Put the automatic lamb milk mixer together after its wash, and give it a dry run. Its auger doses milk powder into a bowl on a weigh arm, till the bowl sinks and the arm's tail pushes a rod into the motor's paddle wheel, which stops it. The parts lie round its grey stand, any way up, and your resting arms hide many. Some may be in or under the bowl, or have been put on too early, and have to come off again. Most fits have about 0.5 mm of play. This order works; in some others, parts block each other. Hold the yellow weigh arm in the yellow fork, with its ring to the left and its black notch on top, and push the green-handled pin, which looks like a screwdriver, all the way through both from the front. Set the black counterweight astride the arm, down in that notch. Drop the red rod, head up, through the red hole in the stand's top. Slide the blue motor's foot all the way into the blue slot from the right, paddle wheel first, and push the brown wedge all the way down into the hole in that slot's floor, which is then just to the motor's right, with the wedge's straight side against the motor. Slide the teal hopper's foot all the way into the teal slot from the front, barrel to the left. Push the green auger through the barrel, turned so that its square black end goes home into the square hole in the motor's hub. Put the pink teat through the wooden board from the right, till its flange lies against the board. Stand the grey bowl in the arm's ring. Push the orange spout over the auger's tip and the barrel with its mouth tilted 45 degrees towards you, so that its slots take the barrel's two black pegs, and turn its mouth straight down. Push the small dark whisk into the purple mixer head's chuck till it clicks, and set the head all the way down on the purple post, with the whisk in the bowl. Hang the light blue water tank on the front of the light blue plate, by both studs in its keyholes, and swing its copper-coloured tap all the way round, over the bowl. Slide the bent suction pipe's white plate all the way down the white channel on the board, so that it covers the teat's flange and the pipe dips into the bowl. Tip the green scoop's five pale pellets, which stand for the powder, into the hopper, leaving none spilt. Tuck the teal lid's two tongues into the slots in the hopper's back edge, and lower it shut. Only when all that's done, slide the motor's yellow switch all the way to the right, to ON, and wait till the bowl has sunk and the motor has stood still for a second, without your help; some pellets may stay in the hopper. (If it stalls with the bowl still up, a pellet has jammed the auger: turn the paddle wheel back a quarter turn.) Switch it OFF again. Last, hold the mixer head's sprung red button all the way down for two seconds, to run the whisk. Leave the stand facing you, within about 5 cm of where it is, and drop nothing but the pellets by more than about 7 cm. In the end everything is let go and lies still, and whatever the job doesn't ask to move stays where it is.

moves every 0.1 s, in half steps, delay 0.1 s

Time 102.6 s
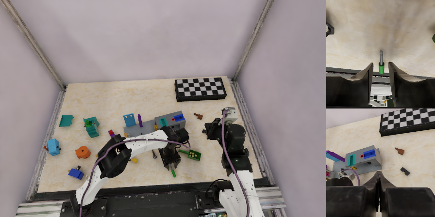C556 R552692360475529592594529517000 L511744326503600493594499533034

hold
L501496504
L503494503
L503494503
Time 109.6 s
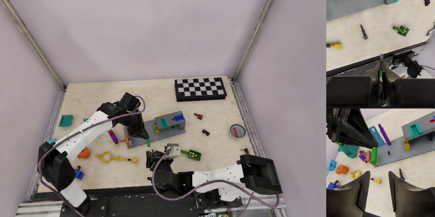C556 R490704331468516593587544523041 L482701349547587516585451516005

R491484505 L508494514507502494496
R494488502 L507496510505502496496
R498496501 L506498507
hold
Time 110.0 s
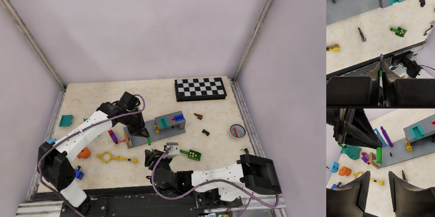C556 R488701332468515593586546522041 L482700350549585518584448514005

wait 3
R500502515
R495504526
R493504533
R486504531
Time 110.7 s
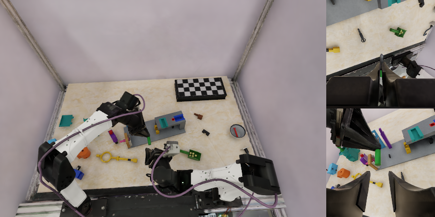C556 R489702334470515594587545521041 L483700351550585519584448513005

R482500524498494501500
R480496518499494502500
R482494511499494502500
R484496509499494502500
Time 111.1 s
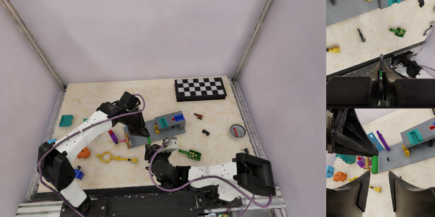C556 R488703339471516594587544520041 L483700351550585519584448513005

R486498510499494502500
R487498512501494502500
R485500513501494502500
R484498511501494504500
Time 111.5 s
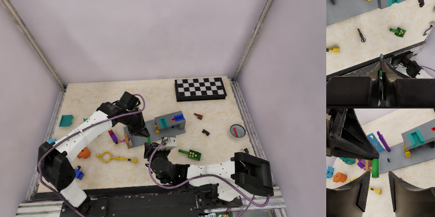C556 R487703341470516594587544520041 L483700351550585519584448513005

R487496506499494504500
R488494501499496504500
R489492499499496504500
R491492498
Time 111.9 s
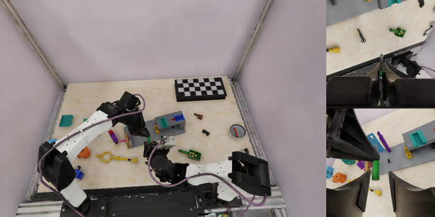C556 R487704342470516594587544521041 L483700351550585519584448513005

R493496498
R493498498
R495496497
R496496499
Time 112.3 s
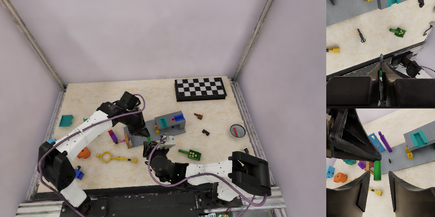C556 R486703342469516594587545521041 L483700351550585519584448513005

R498496499
hold
hold
R500498500501500502460
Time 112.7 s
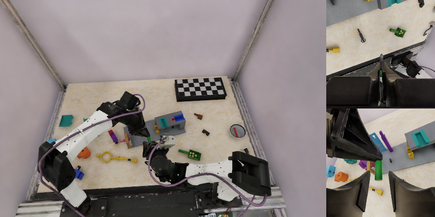C556 R486703342468516593587545522041 L483700351550585519584448513005

R500498500501500502460
R500498500501500502473
R500498500501500502488
R500498500501500502488
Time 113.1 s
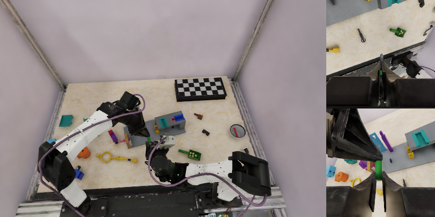C556 R485703342468516593587545522013 L483700351550585519584448513005

R500498500501500502488
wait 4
L502502499500500500526
L503502497500500500526
L501502498500500500522
R504508499
R506510498498500494490 L496496501
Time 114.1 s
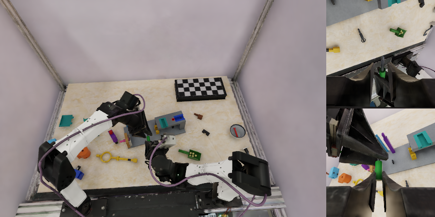C556 R485702342468514594585548522013 L483700351550585519584448513030

R506512498498500494490 L492490500
R506512498498500494490 L487482498
R506512498498500494490 L486476494
R506510498498500494490 L479462492
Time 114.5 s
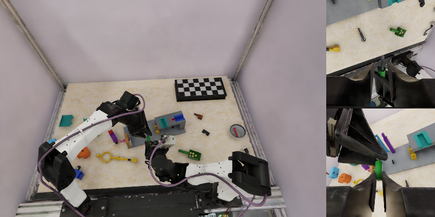C556 R485702342468514594585548522013 L482699350549585518584448513030

R504508499 L470452490
R504506499 L474454491
L480464489
L488474487
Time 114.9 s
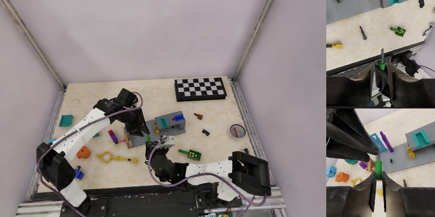C556 R485703342468516593586545522013 L480696351548586518585449516030

L492476488504504499500
L493476492505504496500
L493476492505504496500
L496478493507504496500
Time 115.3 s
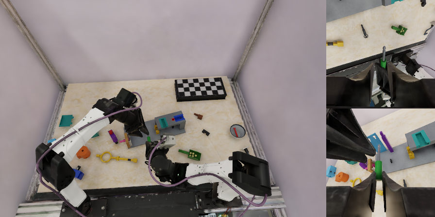C556 R485703342468516593586545522013 L479695350548586517585450516030

L497484497
L498492499
hold
L501508502
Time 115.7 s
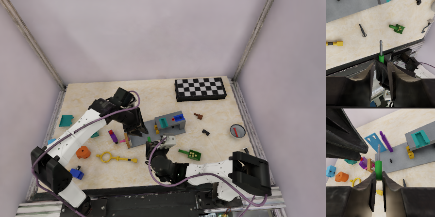C556 R486703342468516593586545522013 L479692349550585519584448512030

L502508501
L502508501
L502508501
L501508502
L502506501
L502506501
L502506501
L501506502
L502506499
L502506499
L500506500
L500504500
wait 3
R528494509499500498490 L487510498502510501510
R557490517498500494490 L472520496506518505510
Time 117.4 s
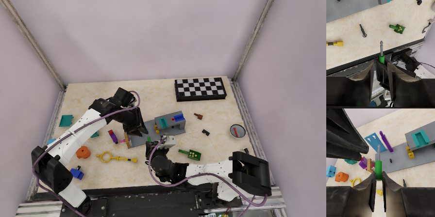C556 R486703342468516593586545522013 L479692349549585519584448512031

R582486524498502492490 L457526494510528505507
R563490517497500490490 L463518496510524505500
R560502512497496484490 L461512495513528502500
R562518511495494476490 L460506491515534502500
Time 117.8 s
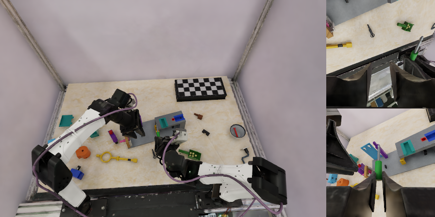C556 R497697346471514595585550519013 L474697349548586515587451505039

R580522516494496473490 L449512488516538504500
R562514513495496476490 L457504490515530502500
R559510510493494477490 L454500486515532502500
R561520509492492473490 L451500481515534502500
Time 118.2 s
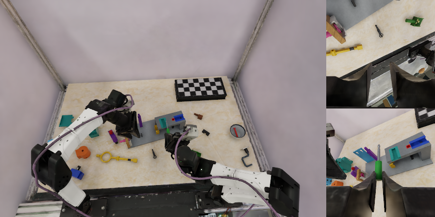C556 R508696349473515595586547517013 L468701349548587512588453491039

R577522515490492472490 L442502481518538503500
R561520509493492477490 L453498481513530502500
R556520506491490478490 L451500477513534502500
R554524505488488474490 L449500475513536502500
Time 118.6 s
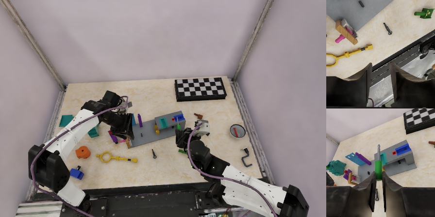C556 R520693352475516596588545515013 L461704349548587511586455477039

R565522510488488474490 L438506474514538504500
R550522508489490476490 L451500477511530503500
R545508505492486479490 L451500475511532503500
R546502507492484481490 L451502475511536503500
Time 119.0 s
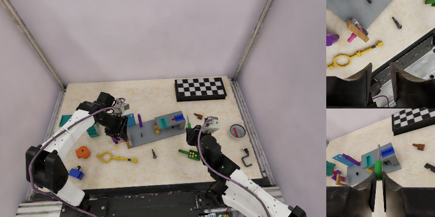C556 R532695355479521595591539512013 L454707348547588509584459464039

R563494515492486481490 L440506472511540503500
R547488511494488487490 L453502474509532502500
R536474508497482488490 L454502472509534502500
R534466509499478490490 L454502472511536503500
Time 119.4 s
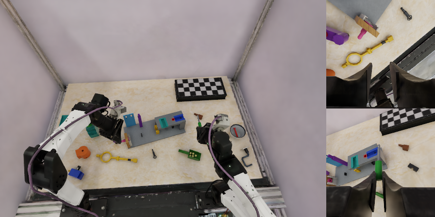C556 R545697357482527595594534508013 L446710348546589506579462451039

R555462517500482487490 L444504473511538503500
R544466516501486489490 L455500474509530502500
R504474507502480491490 L446506472511538503500
R477480499503476495490 L437512470514546504500
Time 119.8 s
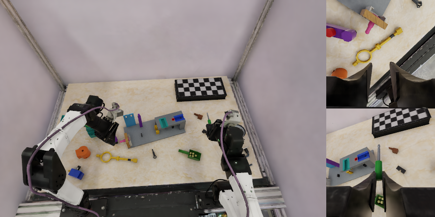C556 R556694360484529594595531506013 L439712347545589504572467439039

R475478499503482497490 L423520466516554506500
R484476503505488496490 L418524468517558508500
R488476503505490496490 L422526469519562509500
R490476503505492496490 L427526471520566511500
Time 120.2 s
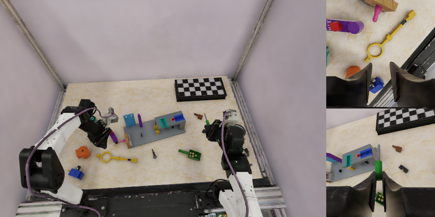C556 R554695359478530593594531512013 L428717345543590501558473423039

R493478504503494497490 L431526472520566511500
R495484504 L436528475520566513500
R497494503 L443530475520564513500
L450528479520562513500
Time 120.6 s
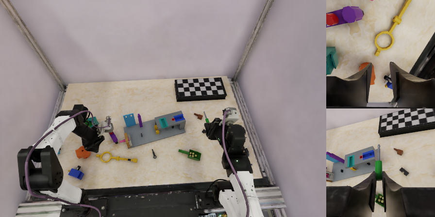C556 R553691360476528593594529515013 L419723343540592497535481408039

R499504498 L465516487517548509500
L473514493517544509500
L479512494515540508500
L483514491513538509500
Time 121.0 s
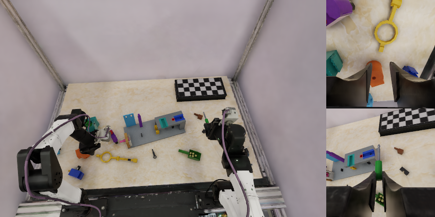C556 R552692360476530592594529516013 L414728342536593495514490402039

L485508490510528507500
L489506491510524507500
L493506490508522506500
L495506489508524506500
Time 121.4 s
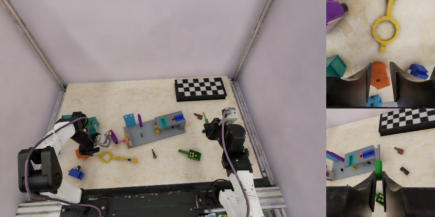C556 R552692360476530592594529516013 L413732341533594495501495400039

L497508490508526506500
L499506490506524507500
L499500490506518505500
L499494490504512505500
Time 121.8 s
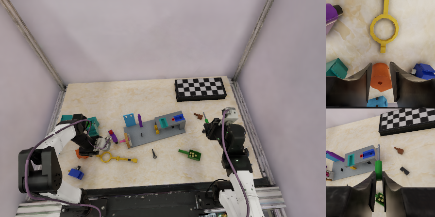C556 R552692360476530592594529516013 L412734341531595496492498400039

L501492489501508504500
L500490487499506504500
L502490485
L502492485
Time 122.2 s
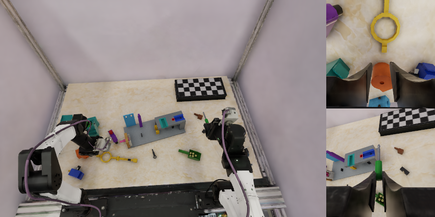C556 R552692360476530592594529516013 L412734342530595497490500401039

L502492485
L502496485
L500500485
L500502487
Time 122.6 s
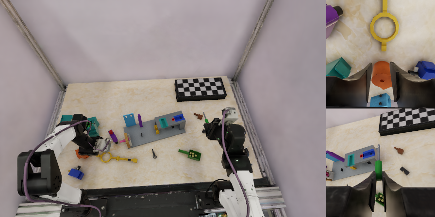C556 R552692360476530592594529516013 L412733341529596497488501401039

L502502491
hold
hold
hold
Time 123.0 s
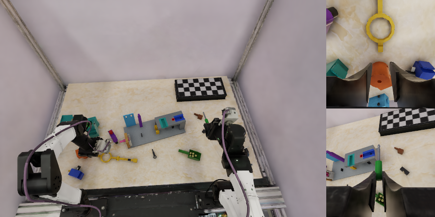C556 R552692360476530592594529516013 L412733340529596495487499401039

hold
L506516505
L510530505501500498500
L510532507
L510534512
L511534518
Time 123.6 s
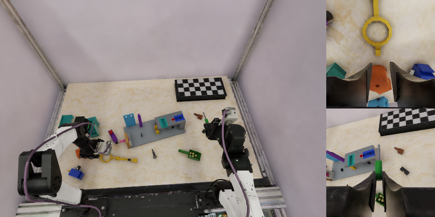C556 R552692360476530592594529516013 L413736339529596494486498401039

L511532516
L510530514
L508528514503494497500
L508528514503494497500
